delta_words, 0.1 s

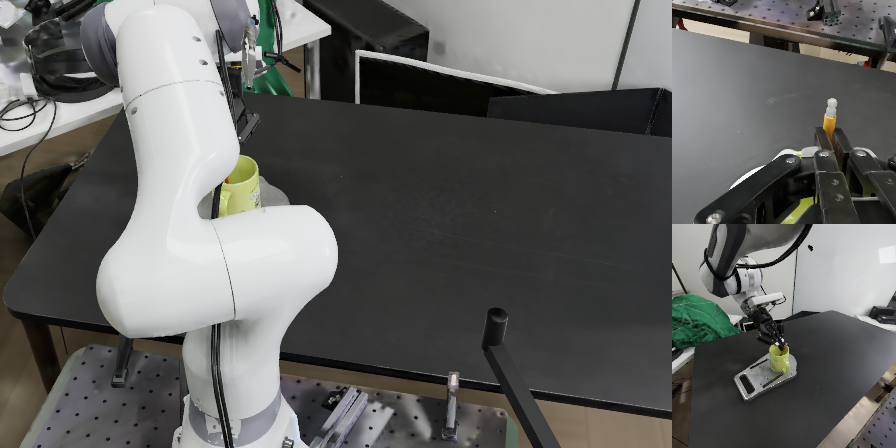R -188 892 1125, 8 58 -81, -100 -1 -10, 7. Camera 1045, 0 68 74, 100 0 0

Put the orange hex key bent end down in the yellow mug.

R open 32
